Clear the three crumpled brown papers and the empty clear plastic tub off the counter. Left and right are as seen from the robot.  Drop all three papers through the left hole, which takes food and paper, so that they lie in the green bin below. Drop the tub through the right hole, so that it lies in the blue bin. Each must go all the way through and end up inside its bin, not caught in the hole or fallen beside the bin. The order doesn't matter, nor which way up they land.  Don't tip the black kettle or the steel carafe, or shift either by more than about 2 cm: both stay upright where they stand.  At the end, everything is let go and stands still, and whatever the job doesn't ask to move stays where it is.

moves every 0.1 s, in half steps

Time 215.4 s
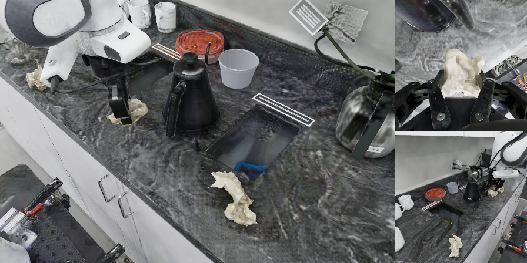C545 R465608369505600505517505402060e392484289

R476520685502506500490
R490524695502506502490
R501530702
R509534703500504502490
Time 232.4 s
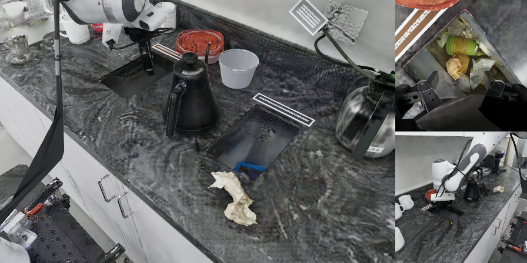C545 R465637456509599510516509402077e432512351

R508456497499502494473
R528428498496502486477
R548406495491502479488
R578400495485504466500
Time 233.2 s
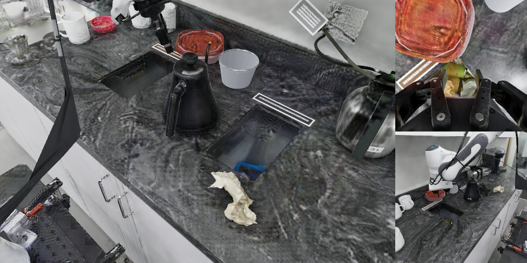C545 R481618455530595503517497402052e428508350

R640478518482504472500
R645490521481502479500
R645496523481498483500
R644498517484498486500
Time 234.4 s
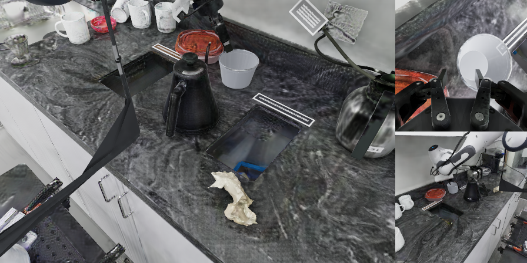C545 R526615451542590489511483402052e441525357

R509498509497500494500
R509498509497500494500
R509498507497500494500
R507498505497500494500
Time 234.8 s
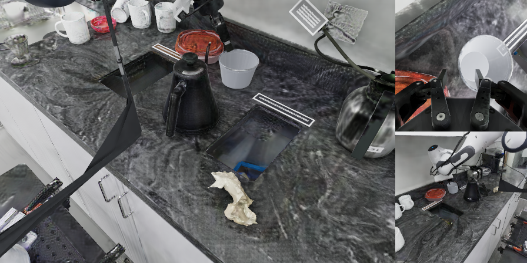C545 R527615451542590489511483402052e441526358

R507498503
R504498501
R504498499
hold
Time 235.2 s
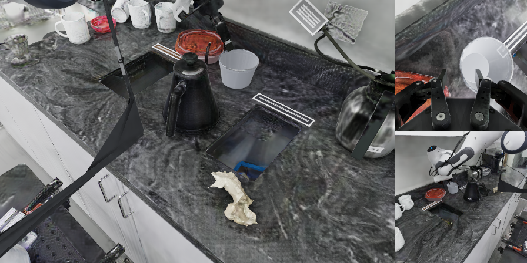C545 R528615452544589488511481402052e441527359

hold
hold
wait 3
R506516499
R512530500
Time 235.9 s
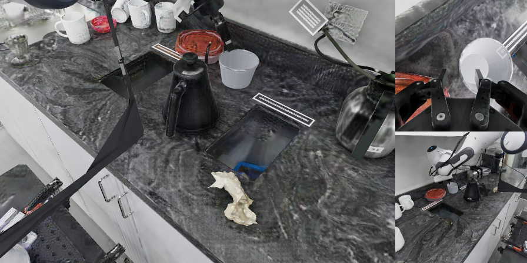C545 R528615451544589488511481402052e441528359

R518542499
R524546500
R525542502
R525534506506498501500
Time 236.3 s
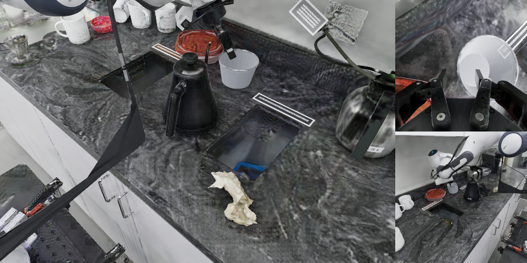C545 R530621450544589486510479403052e442531360

R520522509506498501500
R514510510506498499500
R508504511506498499500
R506502511506498499500
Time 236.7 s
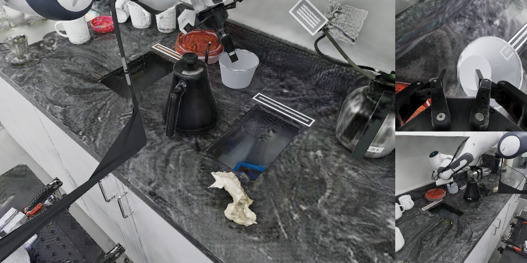C545 R531623450544589486510480403052e443532360

R506502511
R505502509
R505504507
R503504504
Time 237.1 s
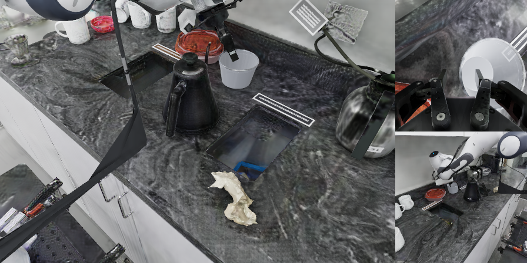C545 R532623451545589488511481402052e443532360

R502504502
hold
hold
hold
hold
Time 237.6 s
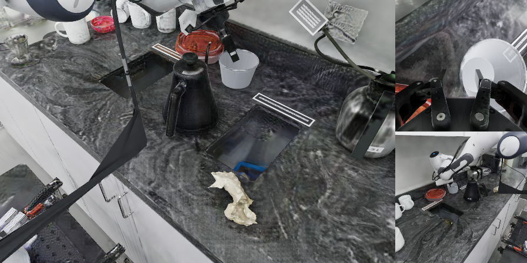C545 R532623451545589489511482402052e443532360

R498498500500500502460
R498498500500500502460
R498498500500500502460
R498498500500500502462
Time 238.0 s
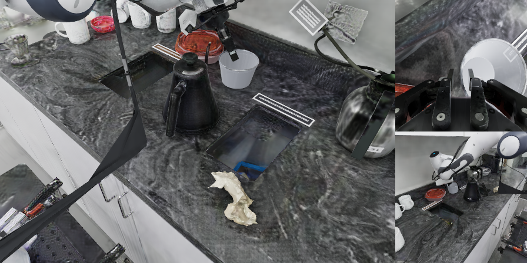C545 R532623451544589489511482402027e443532360

R498498498500500500473
R498500498498500500483
R498500498498500500493
R498500498498500500493
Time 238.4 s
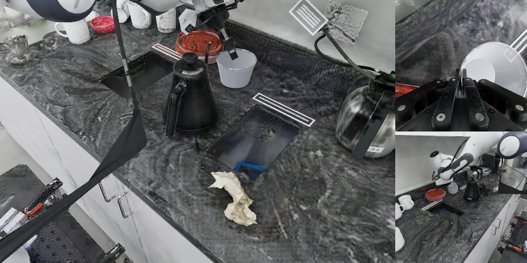C545 R532623451544589489511482402006e443532360

R498500498498500500494
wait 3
R501482490498504500494
R504466483496506501494
R514452456492518499494
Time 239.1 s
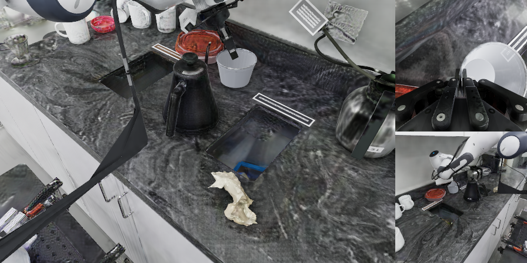C545 R532622450544589486509481402006e444532359

R522444428490530499494
R530450403488538502494
R534460388489542506494
R535476382490540512494
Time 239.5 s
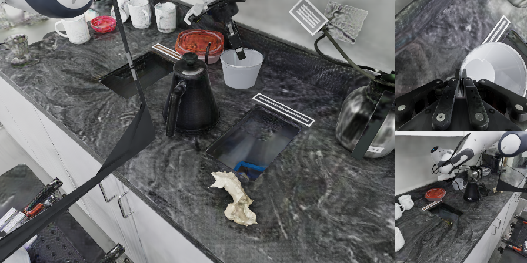C545 R536616438541587474495474404006e444531358

R535486382492538515494
R533494382494538517494
R532498384497540519494
R530500386503550510494
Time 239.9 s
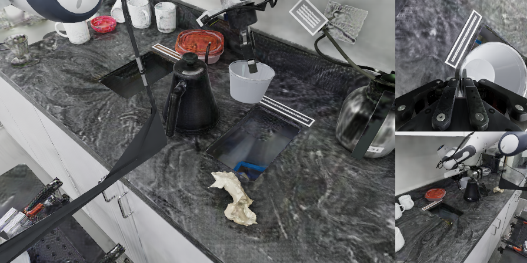C545 R542615420528588462479467408006e449530355

R531500390510562501494
R527504397512574488494
R522506400515582480494
R517516394509582480494
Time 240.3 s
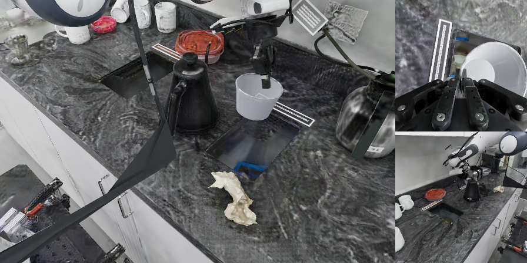C545 R550616402517589458444473422006e453530350

R515524393504578483494
R514536399502570488494
R513548407501564492494
R508558432501550494494
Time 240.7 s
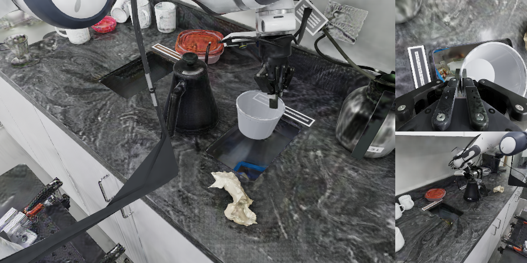C545 R552620389509588454421477442006e456529348

R507564452501538496494
R502560475502526498494
R501550490502516498494
R504530499504510497494
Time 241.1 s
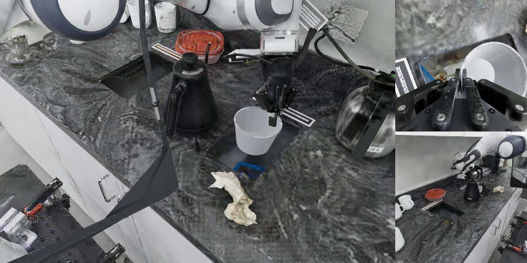C545 R552629382502587451414477455006e459533348

R509514505505506495494
R511504506505506495494
R511502506505504495494
R509502507506504497494
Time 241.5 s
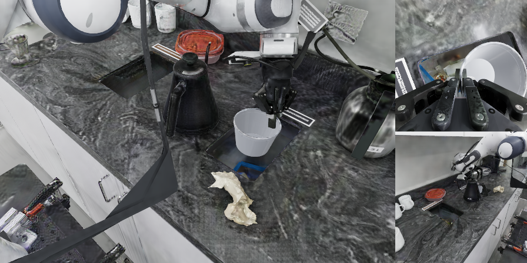C545 R552631382502587451413477456006e459534348

R509502505506504497494
R509502505504504497494
R507502503
R505502503
